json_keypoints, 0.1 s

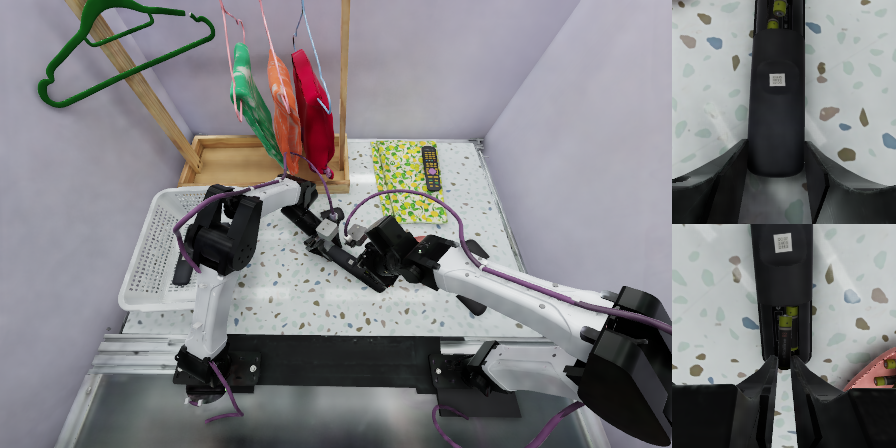R 222 -84 63, 24 31 -92, 80 -60 1, 9. L 303 31 19, -51 -74 -44, -83 55 2, 46. Camera 29 26 703, 47 0 -88, 1 -100 0
{"right": {"points": [192.6, -121.2, 172.9, 209.8, -74.8, 62.6, 233.5, -92.3, 62.8]}, "left": {"points": [364.1, 120.3, 71.8, 275.7, 49.3, 20.2, 331.1, 12.5, 18.7]}}

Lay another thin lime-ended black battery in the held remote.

{"right": {"points": [192.8, -118.8, 173.4, 213.7, -73.7, 63.7, 229.9, -85.4, 63.8]}, "left": {"points": [364.0, 120.4, 71.5, 294.8, 36.6, 19.5, 311.7, 25.4, 19.1]}}
